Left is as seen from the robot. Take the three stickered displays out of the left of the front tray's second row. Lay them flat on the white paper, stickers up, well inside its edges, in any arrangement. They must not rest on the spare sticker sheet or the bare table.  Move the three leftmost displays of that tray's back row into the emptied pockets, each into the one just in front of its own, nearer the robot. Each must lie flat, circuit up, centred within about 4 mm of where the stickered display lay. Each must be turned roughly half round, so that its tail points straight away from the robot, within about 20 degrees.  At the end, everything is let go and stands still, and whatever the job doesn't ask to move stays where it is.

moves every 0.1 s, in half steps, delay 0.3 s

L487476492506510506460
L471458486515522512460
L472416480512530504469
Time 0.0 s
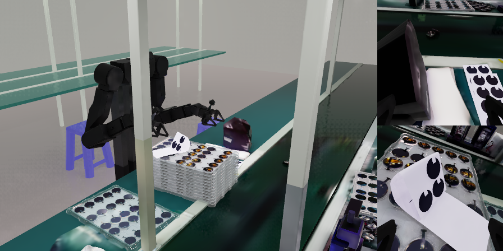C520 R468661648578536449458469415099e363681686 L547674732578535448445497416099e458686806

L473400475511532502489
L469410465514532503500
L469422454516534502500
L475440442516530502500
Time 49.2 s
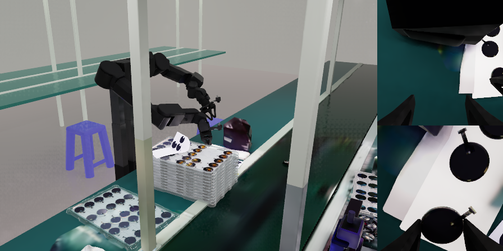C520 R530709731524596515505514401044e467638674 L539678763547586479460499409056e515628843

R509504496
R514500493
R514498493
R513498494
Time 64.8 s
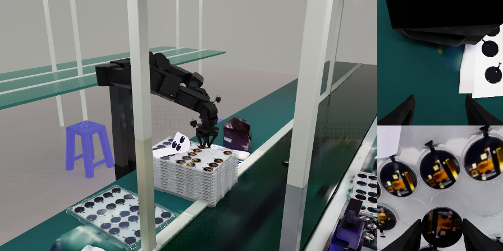C520 R521669636491600501563505578044e460583648 L539678763547586479460499409056e515628843

R507496478501492502500e496526491
R514496488500496500500e496526491
R517500508512494497500
R512500485504496499500
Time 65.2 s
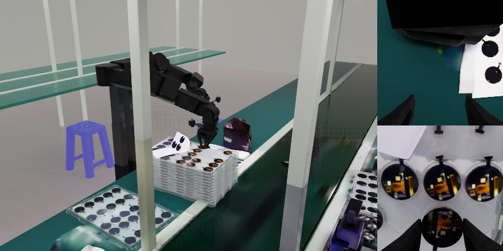C520 R519672634481598502547508588044e461587648 L539678763547586479460499409056e515628843

R509498482504496499500
R513498487502496499500
R514494493
R515488494
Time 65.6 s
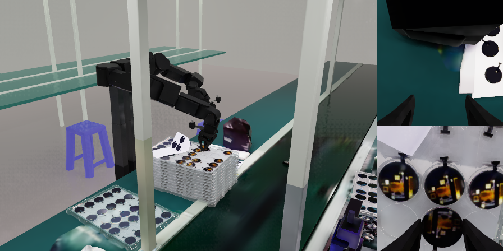C520 R519674635478597510540500591044e461591647 L539678763547586479460499409056e515628843

R513484494
R512484492
R513484494
R512484492
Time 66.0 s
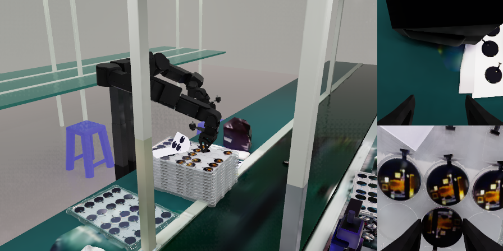C520 R519675635478597510540500592044e462593648 L539678763547586479460499409056e515628843

R509488496
R508492497
R506492498
R504494499
R502496499
hold
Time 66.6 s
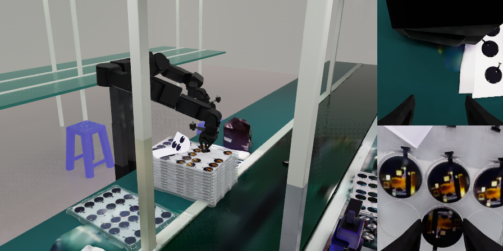C520 R520674635478597509540500592044e462593648 L539678763547586479460499409056e515628843

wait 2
R502502499
R503506501
R502510499
R500514500
R500514500
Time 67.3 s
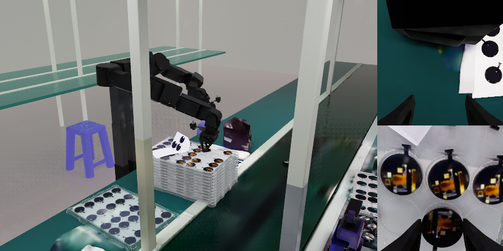C520 R520674634479597509540500591044e462592648 L539678763547586479460499409056e515628843

R498516501
R497514502e496516493
R497510502e494512492
R498510508506502498500
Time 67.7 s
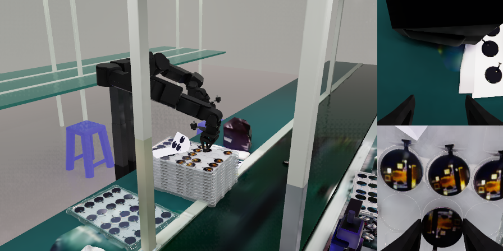C520 R521674634479597509540500592044e462593649 L539678763547586479460499409056e515628843

R494508499
R494508502
R495508503
R497504502
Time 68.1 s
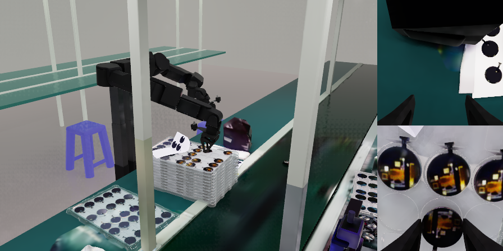C520 R521675635479597507539501592044e462594649 L539678763547586479460499409056e515628843

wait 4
R494500499501502502500
R492500498501504504500
R492500496
R497500495
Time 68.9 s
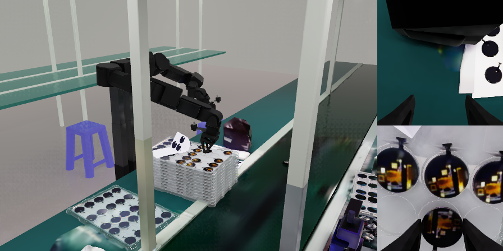C520 R521676635479597508539501592044e462595649 L539678763547586479460499409056e515628843

R498500494
R497500495
R497502495
R498500494
R499500496
hold
R499500496498504501500
R498500494498508501500
R499500496
hold
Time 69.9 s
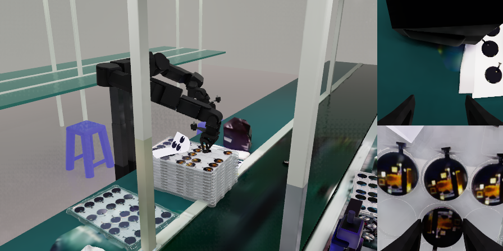C520 R520676635478597509542501591044e462595649 L539678763547586479460499409056e515628843

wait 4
R500502500
R500506500
R500504500
hold
hold
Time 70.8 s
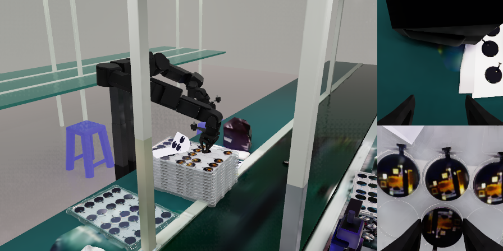C520 R520676635477597509543502590044e462595649 L539678763547586479460499409056e515628843

hold
hold
R503498501499498498521
R503498501499498498521
R501498502500500500514
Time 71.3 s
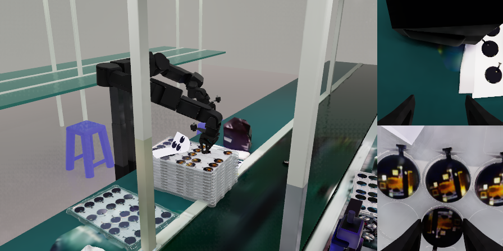C520 R520676635477597509543502590044e462595649 L539678763547586479460499409056e515628843

hold
hold
hold
hold
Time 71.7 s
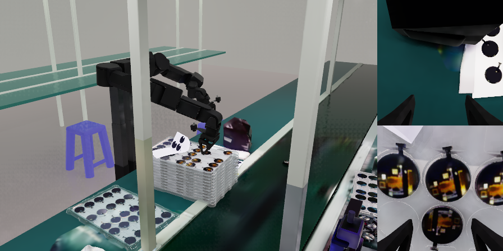C520 R520676635478597509544502590063e462595649 L539678763547586479460499409056e515628843

R500498500
hold
R500494500
R500490500
R498484501
R500476500
R499468498
R498466497
R499472498494512494487
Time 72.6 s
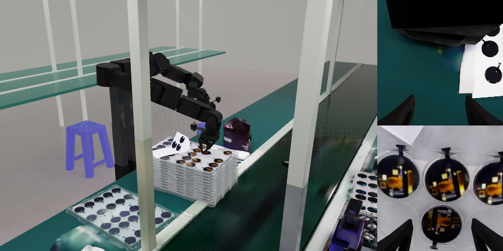C520 R520675635477597509543502590063e462594648 L539678763547586479460499409056e515628843

R498480501488522489487
R496486508489522488493
R496490512491524487500
R498492511493524486500
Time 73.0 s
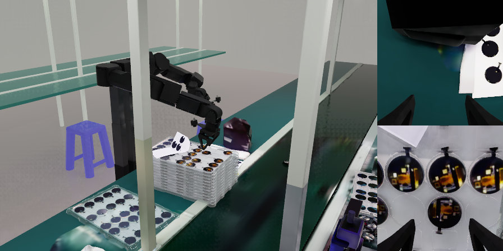C520 R520670633482598505553506585050e460590646 L539678763547586479460499409056e515628843

R496494512493524486500
R497494509497538488500
R501494512502550489500
R503498508504564488500
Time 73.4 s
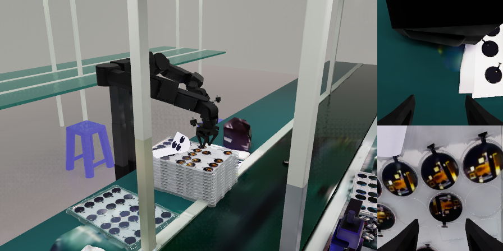C520 R520669634494600498574506567050e456588643 L539678763547586479460499409056e515628843

R498506508505574489500
R502508506508578490500
R508502504511580488500
R509502510516580484500
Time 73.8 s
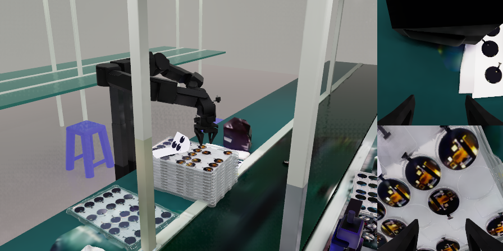C520 R520667635501600497595500531050e454592640 L539678763547586479460499409056e515628843

R512496499512582485500
R500498483510594491500e447546464
R487508485520606494500e435536457
R462510458512600504500e427526453
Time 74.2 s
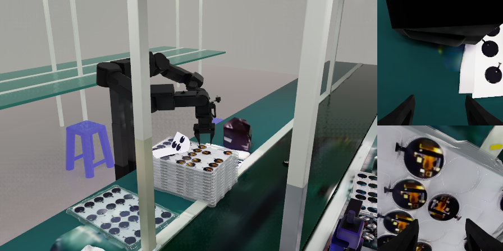C520 R524666639513599501596487476050e447605635 L539678763547586479460499409056e515628843

R460516474507568503500
R519510514512536492500
R564502527512518485500
R564498517508516490500
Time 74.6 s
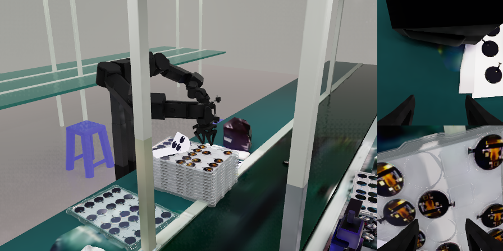C520 R520668631516599500562490422050e441611631 L539678763547586479460499409056e515628843

R562500502508520490500e546486529
R564498488509526489500e546484529
R548498489504520495500
R547504502509520492500
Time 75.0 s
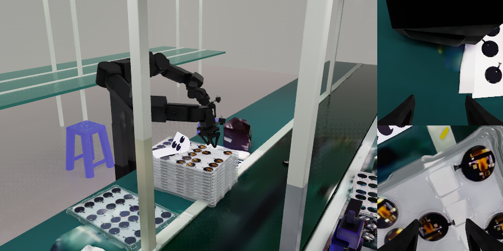C520 R533669635527596506549491413050e444613634 L539678763547586479460499409056e515628843

R542506501510522491500
R535508498510520493500
R528510503512520492500
R523510502513522491500
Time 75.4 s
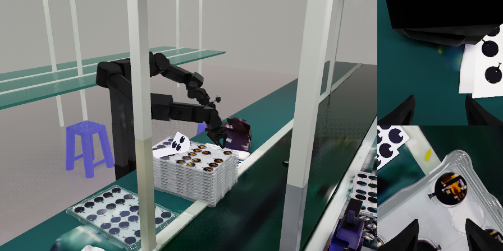C520 R541669634533594506536494407050e449612637 L539678763547586479460499409056e515628843

R514512507512514492500
R506520508506506498500
R503520508
R504514509
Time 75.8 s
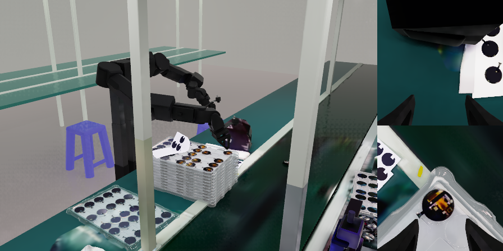C520 R545670632539592507523498403050e451613639 L539678763547586479460499409056e515628843

R502516511
R502520511
R502518511
R504512509
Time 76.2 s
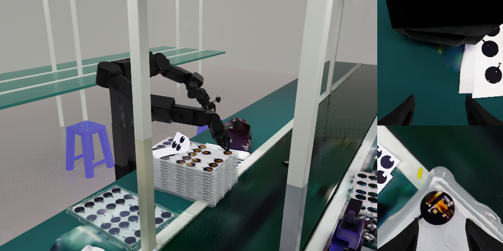C520 R545672632540591508522499403050e451614639 L539678763547586479460499409056e515628843

R504508509
R503506508
R503504508
R503506508
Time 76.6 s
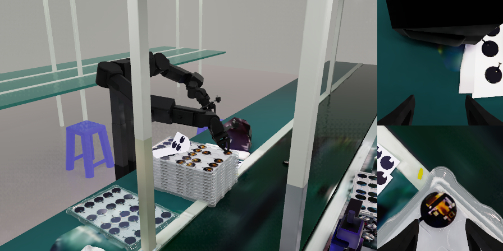C520 R545673633540591508522499402050e451615640 L539678763547586479460499409056e515628843

R502506506
R501504504
hold
hold
hold
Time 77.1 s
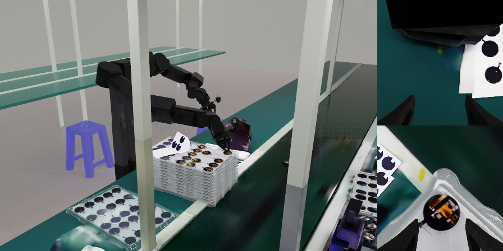C520 R546674634540591509522500402050e452615640 L539678763547586479460499409056e515628843

R502504499
R504506499
R506508501
R506506501
R504506499
R504504499
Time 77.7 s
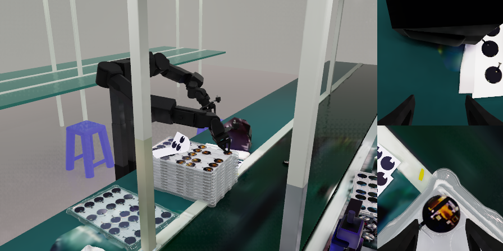C520 R546675634540591509522500402050e452615641 L539678763547586479460499409056e515628843

R504504499
R506504501
R504504499
R503502498
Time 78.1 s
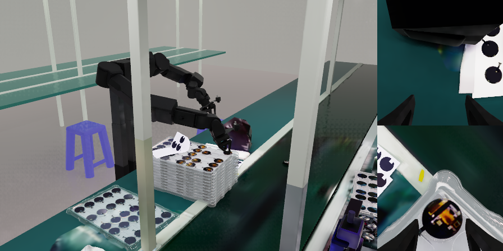C520 R547676634540591509522500402050e454615642 L539678763547586479460499409056e515628843

R503500498
hold
hold
hold
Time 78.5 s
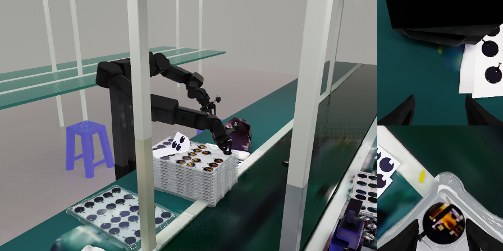C520 R548677634540591509522500402050e455615643 L539678763547586479460499409056e515628843

hold
R502498496
R502498496
R503500498
